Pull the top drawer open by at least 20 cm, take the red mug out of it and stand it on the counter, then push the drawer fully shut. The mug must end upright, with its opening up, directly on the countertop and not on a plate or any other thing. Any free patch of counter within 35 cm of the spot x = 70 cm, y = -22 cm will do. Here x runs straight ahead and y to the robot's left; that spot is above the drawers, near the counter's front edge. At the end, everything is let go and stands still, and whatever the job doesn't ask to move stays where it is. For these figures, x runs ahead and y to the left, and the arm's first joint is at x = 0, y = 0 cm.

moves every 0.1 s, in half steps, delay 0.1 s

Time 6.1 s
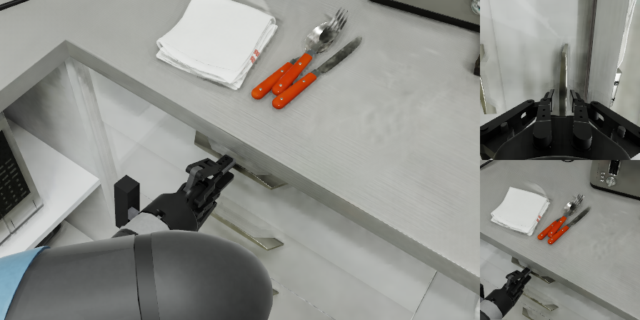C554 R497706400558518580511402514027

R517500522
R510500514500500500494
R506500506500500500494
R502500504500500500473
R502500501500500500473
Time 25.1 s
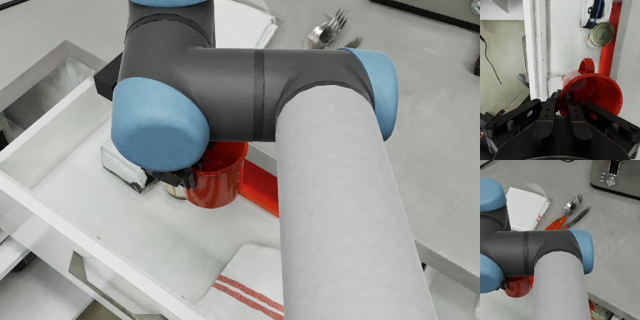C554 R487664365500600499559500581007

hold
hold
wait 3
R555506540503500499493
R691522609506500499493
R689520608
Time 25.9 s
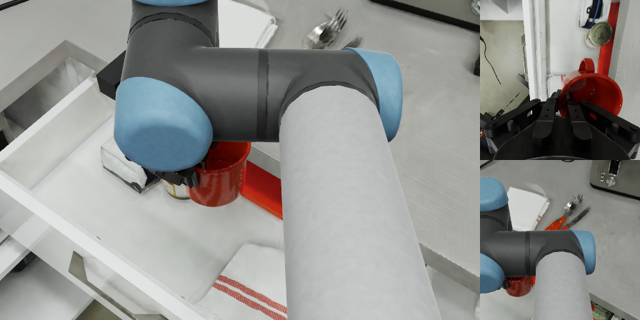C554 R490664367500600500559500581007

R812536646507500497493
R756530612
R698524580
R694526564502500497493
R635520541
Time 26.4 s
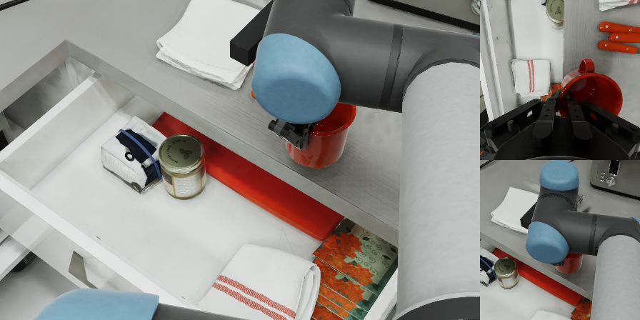C554 R526667384501600503559497581007

R598514529
R560510517
R531506510
R517504506
R508504505
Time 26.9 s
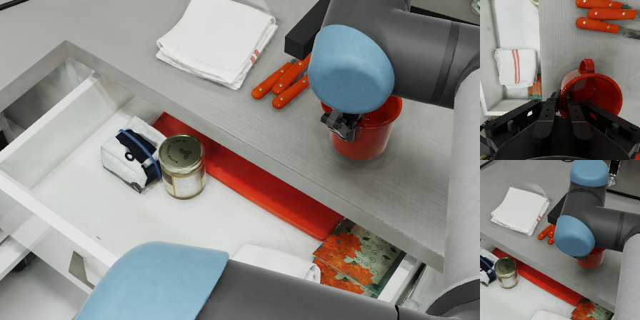C554 R538669387502600503559496581007

R505504503
hold
hold
hold
hold
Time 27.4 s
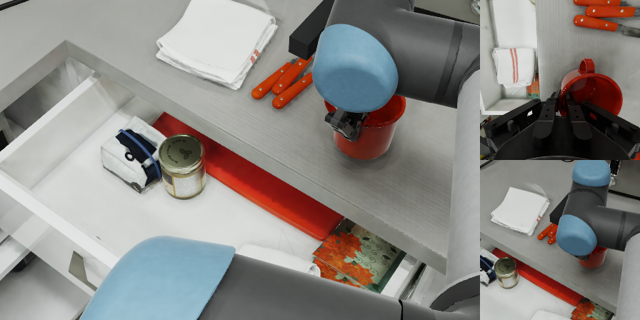C554 R539669387502600503559496581007

hold
R498510499
R498522499
R498526499
R498530499
R497526498
R497520498
R497512498
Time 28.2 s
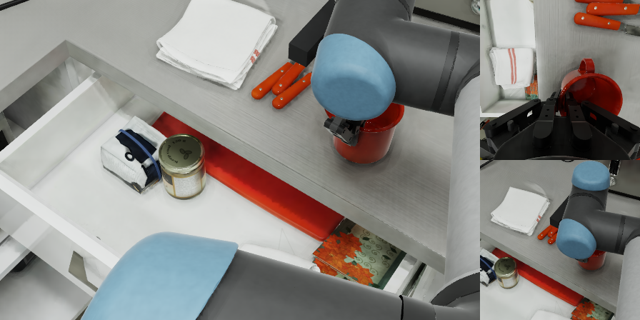C554 R539673388502600503559496581007

R497506498
R497502498500500500529
R497500498500502500529
R497498498500502500529
R497496498500500500529
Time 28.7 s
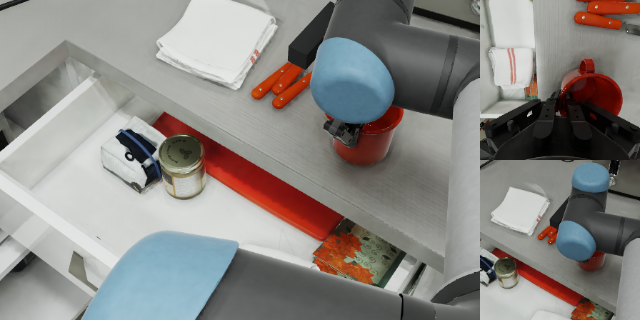C554 R539673388502600504559496581013

R498476496500500500523
R499458497500500500507
R499426497
R498398499
R487392483
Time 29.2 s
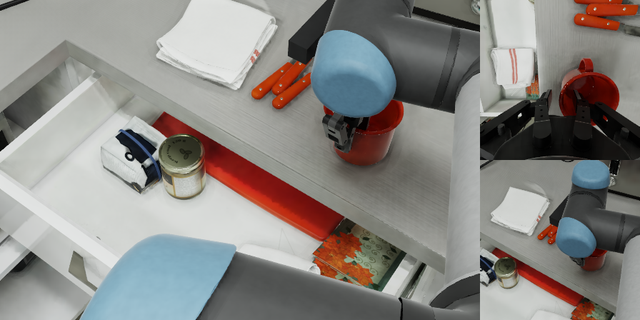C554 R538668387502600503559496581036

R475394468
R463404450
R454414438
R462436448
R471456460
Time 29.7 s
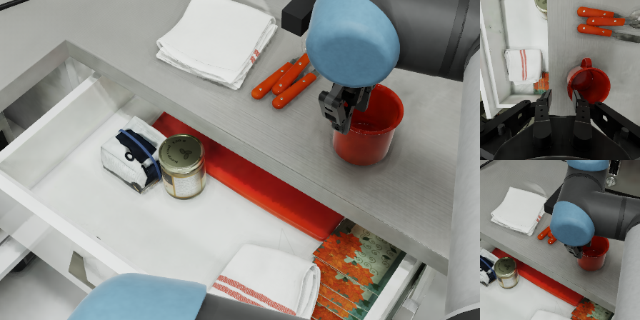C554 R535656383502600503559496581036

R483474475
R490484486
R495490492
R498496499
hold
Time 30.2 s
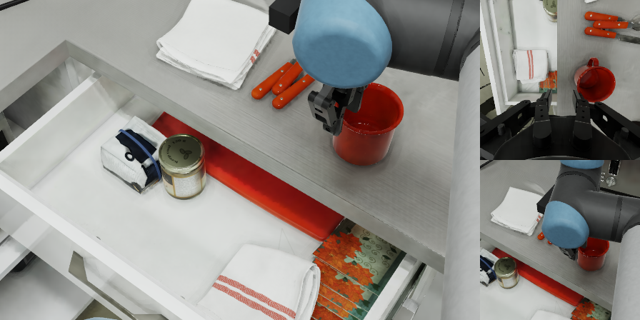C554 R532651378503600504559496581036

R502504504
R502504504
R502504504
R502504504
R502504504
R502502504
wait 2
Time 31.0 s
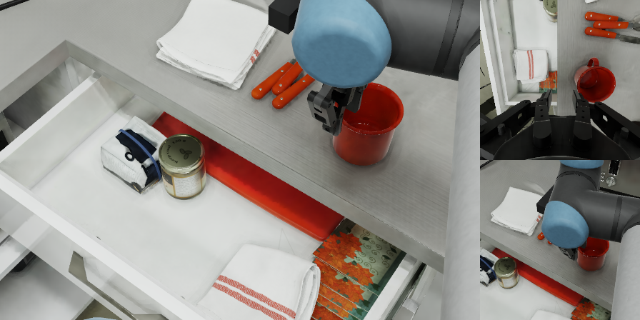C554 R532651379502600503559496581036

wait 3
R488508500
R453530499502500494500
R401560496503498488500
R339598485508498479500
R278630466513498473500
R311610465512498477500
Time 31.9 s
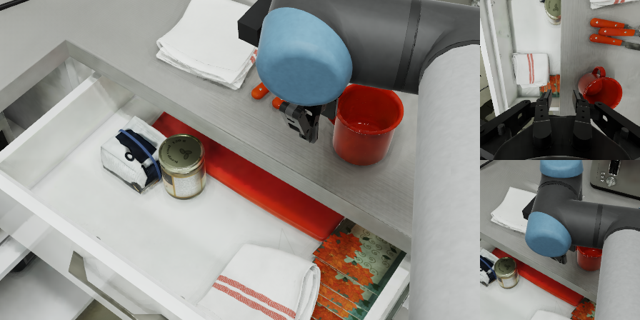C554 R519659379508599506558490581036

R280622441518498476500
R259630409525498476500
R305604419522500481500
R287610388527500479500
R288606360532500483500
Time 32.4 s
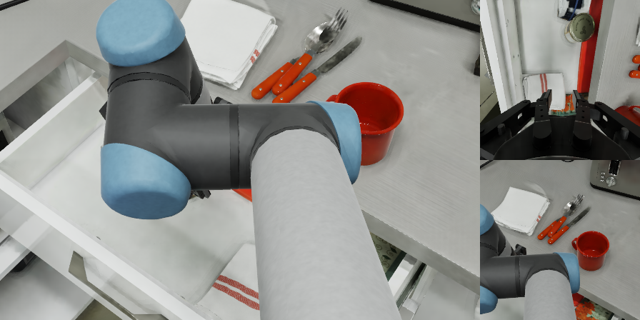C554 R487677369521597516555475579036

R333582382527500487500
R335580360531498489500
R353570355531498492500
R369560355530498493500
R398544376525498497500
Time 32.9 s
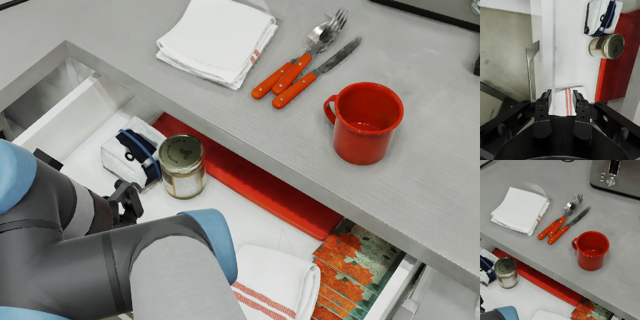C554 R463689352527592529553461575036

R433528412517500499500
R462514445510500499500
R480506468
R489502484
R495500490
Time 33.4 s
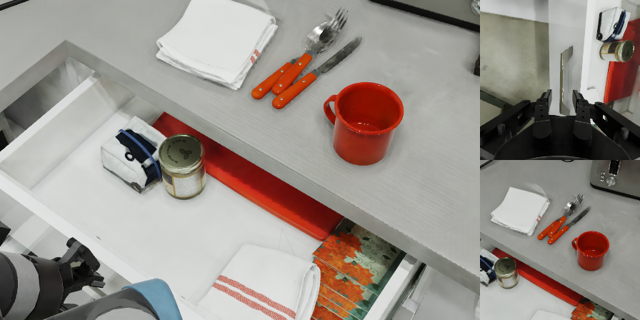C554 R453694340528589537552454572036

R497498493
R499498494
hold
hold
hold
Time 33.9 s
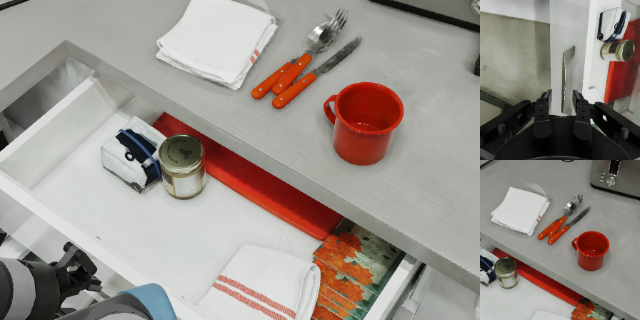C554 R453694339528588538552453571036

hold
R501512503510500492464
R501524503520500487464
R501530503525500483464
R502538501531500477490
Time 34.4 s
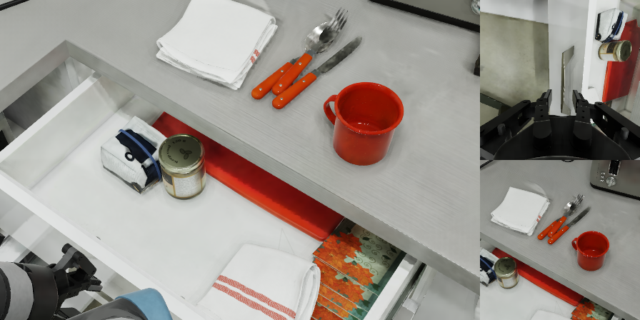C554 R453694339530586541551449570030

R502544501535500475475
R501542498532500475490
R501546498533500474500
R501546498536500473500
R503544499532500475500
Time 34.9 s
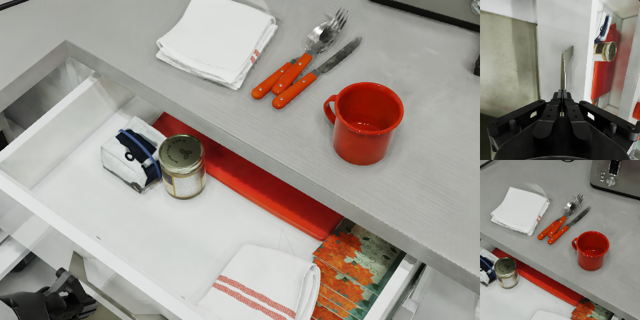C554 R453700339541572556543431558001

R507540504532500475499
R509538508532500475499
R514530516526500478499
R518524523523500482499
R521516527517500485499
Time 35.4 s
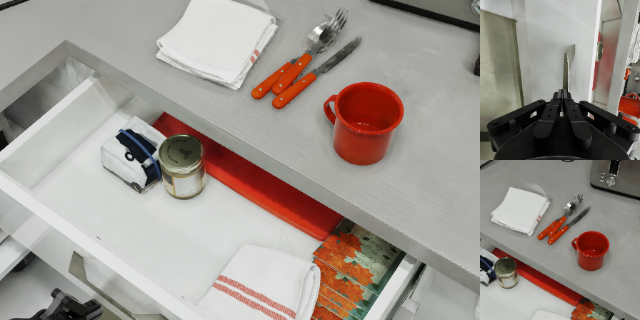C554 R454704340548558566534419547001

R523512531515500488499
R525508535510500492499
R529506537506500494499
R529506540
R531506541
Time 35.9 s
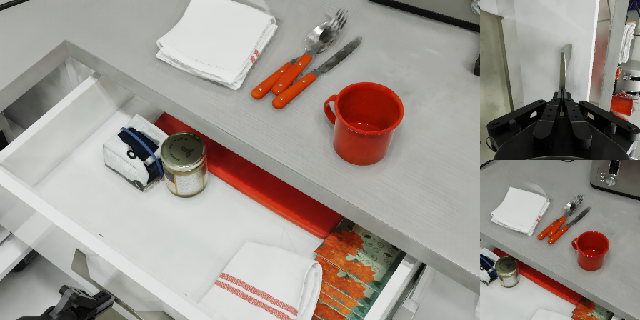C554 R457705345551550570530414540001

R531506544
R531506544
R527506539
R527506539
R527506539
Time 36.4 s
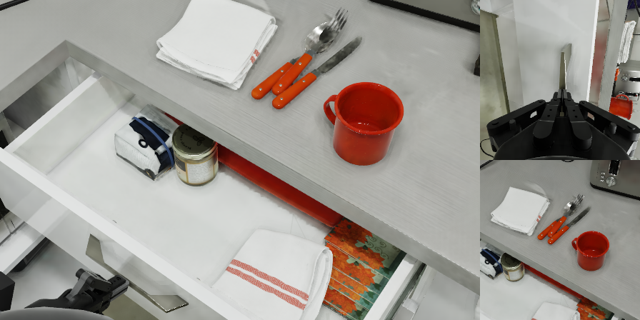C554 R462705351551550570529413540001

R529506540
R531506541
R530506543
R531506544
R527506539
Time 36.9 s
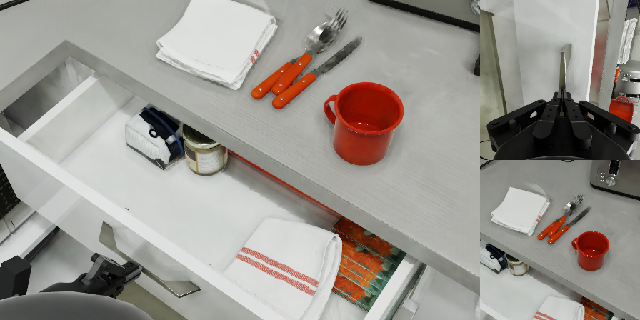C554 R465705356551550570529413540001

R527506539
R527506539
R529506540
R531506541
R530506543
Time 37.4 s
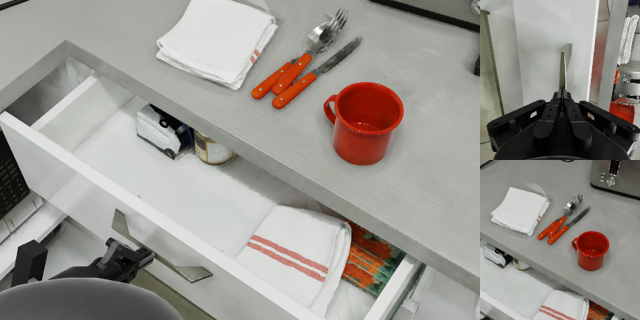C554 R470705362551550570529413540001

R531506544
R527506539
R527506539
R527506539
R529506540
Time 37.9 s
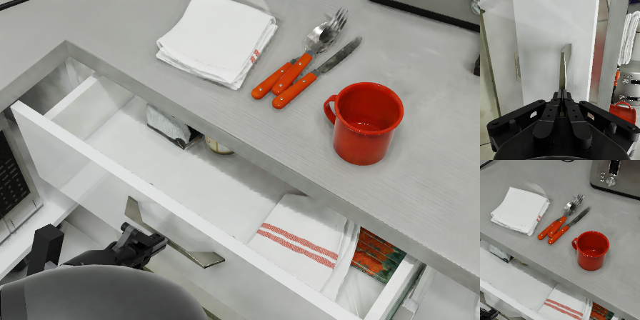C554 R474705367551550570529413540001

R531506541
R533508542
R531508544
R529508537
R529508537
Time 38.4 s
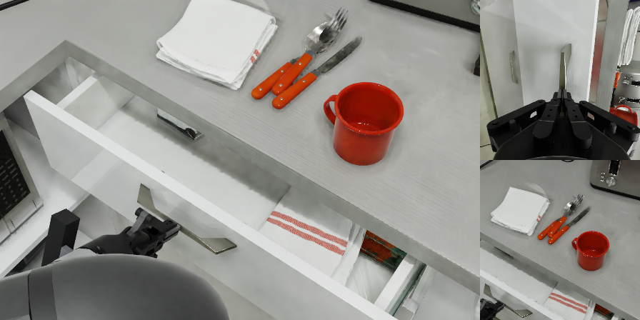C554 R478705373551549570529413540001

R529508537
R529508540
R531508541
R533508542
R531508544
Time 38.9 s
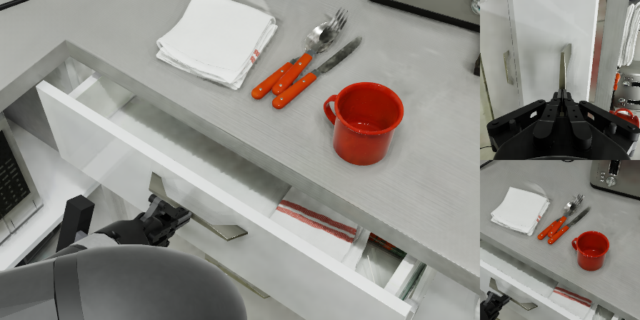C554 R481705378551549570529413540001

R529508537
R529508537
R529508537
R529508540
R531508541
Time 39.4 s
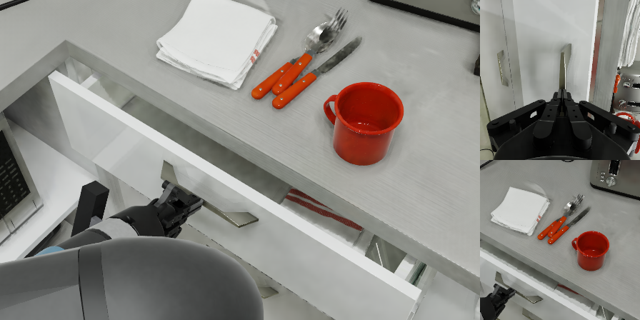C554 R486705384551549570529413540001

R531508541
R529508540
R529508537
R522508528
R519508526
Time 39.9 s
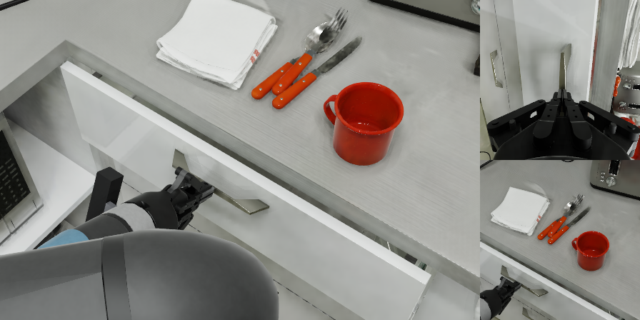C554 R489705389551549570529413540001

R518508523
R518508523
R518508523
R518508523
R518508521
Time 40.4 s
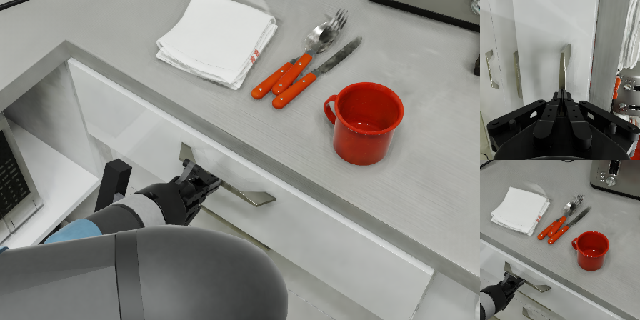C554 R492705393551549570529413540001

R516508520
R514508519
R514508516
R512508515
R510508514
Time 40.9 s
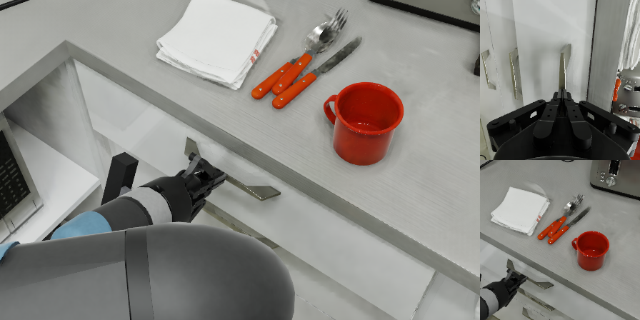C554 R493705395551549570529413540001

R511510512
R510510511
R510510511
R510510511
R508510510
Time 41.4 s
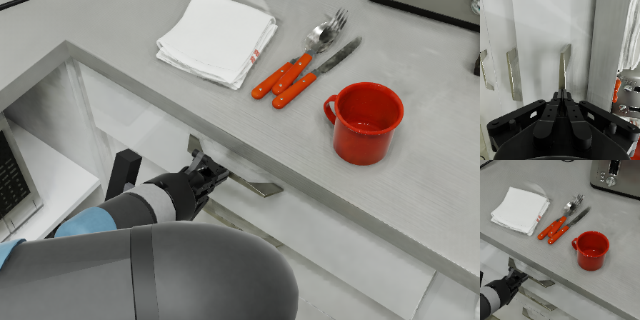C554 R494705396551549570529413540001

R508510510
R508510510
R508510510
R508510510
R508510510
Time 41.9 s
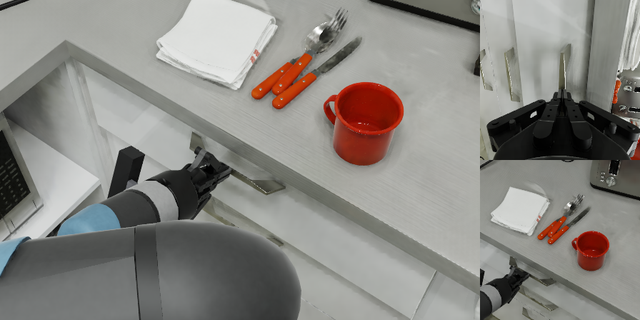C554 R495705398551549570529413540001

R509510508
R507510507
R506510506
R506510506
R505510503
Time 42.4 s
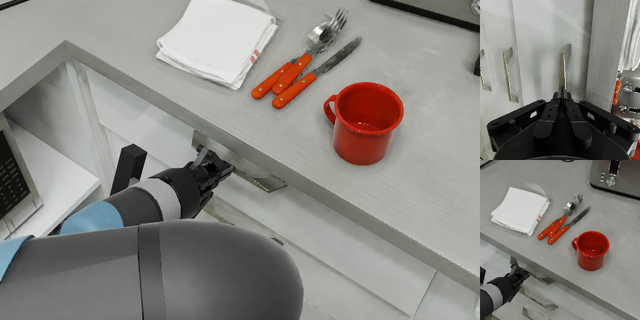C554 R496705399551549571529413540001

R505510503
R503510502
R502510501
R502510501
R502510501
R502508501
R503508502
R503508502
R503508502
R505508503
R505508503
R505508503
R505508503
R503508502
R503508502
R500500500
hold
R499498497
hold
R498496496
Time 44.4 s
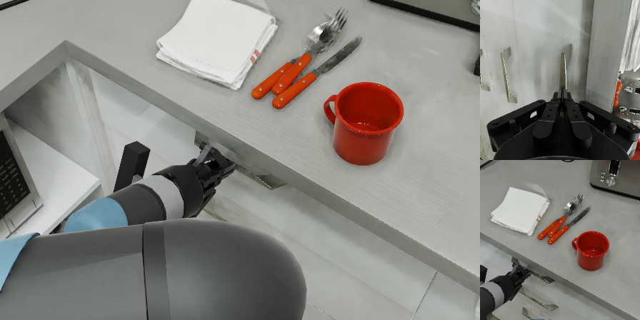C554 R497705400551549570529413540001

R496496495
R496496495
R490486486
R483478478
R465460454503500499540
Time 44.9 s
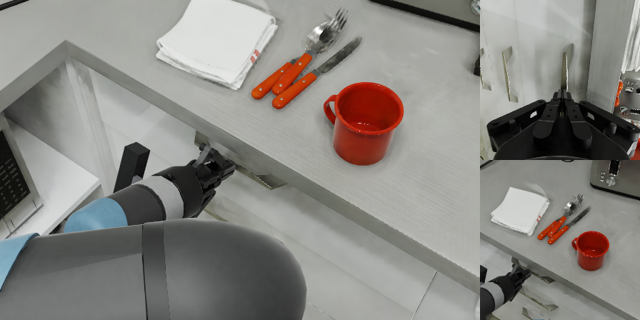C554 R496705399551550570529413541001

R452444434503500499540
R436428414503500499540
R427418402502500501540
R432424409502500501540
R440432419502500501540
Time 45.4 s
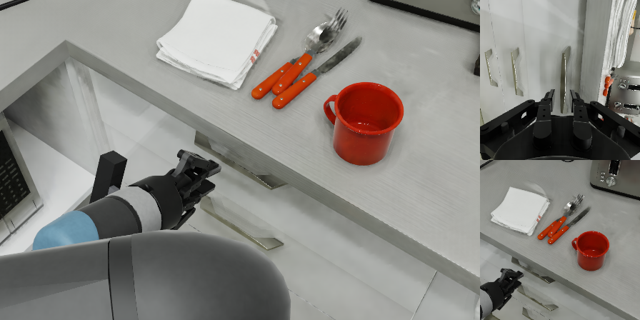C554 R488697388551550570529413541041

R458450443502500501540
R473466461502500501540
R483478478502500501538
R491486487502500501525
R494488494503500499511
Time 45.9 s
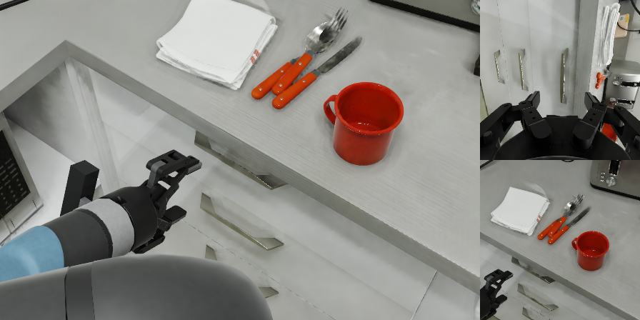C554 R484692381551550570529413540077

R496490495
R497492498
R498494499
R498496499
hold
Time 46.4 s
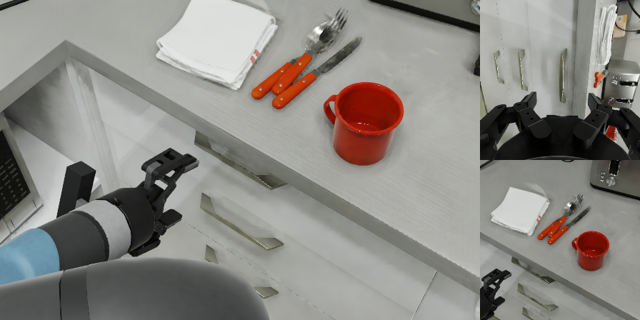C554 R483691381551549571529413540085

hold
hold
hold
hold
hold
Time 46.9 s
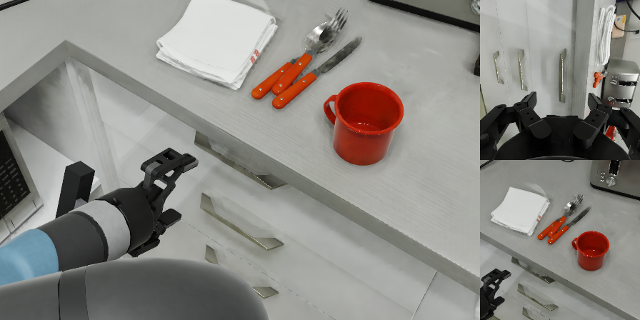C554 R483691381551549571529413539085

hold
hold
hold
hold
hold
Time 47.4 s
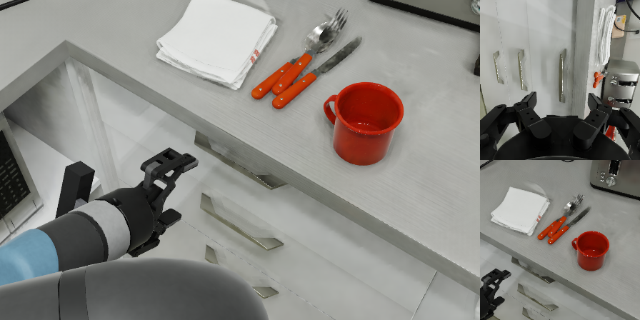C554 R483691381551549571529413539085

hold
hold
hold
hold
hold
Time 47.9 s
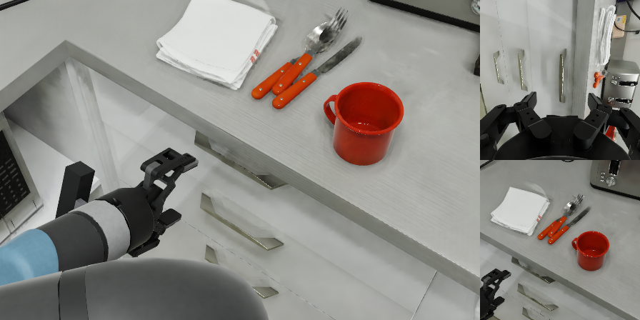C554 R483691381551549571529413539085

done
